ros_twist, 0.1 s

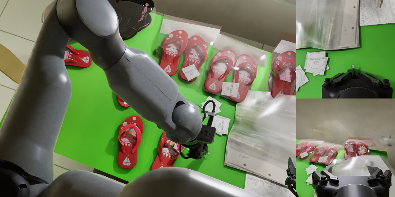R 300 -332 231, 80 22 -56, 26 -97 -1, 89. L 263 -112 20, -1 -41 -91, -100 -6 4, 3. Camera 101 22 1100, 23 9 -97, 35 -94 0

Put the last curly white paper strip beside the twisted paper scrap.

right_twist: {linear: {x: 0.000, y: 0.000, z: 0.000}, angular: {x: 0.00, y: 0.00, z: 0.00}}
right_gripper: {position: 0.089}
left_twist: {linear: {x: 0.080, y: -0.075, z: 0.043}, angular: {x: -0.21, y: 0.00, z: -0.03}}
left_gripper: {position: 0.000}
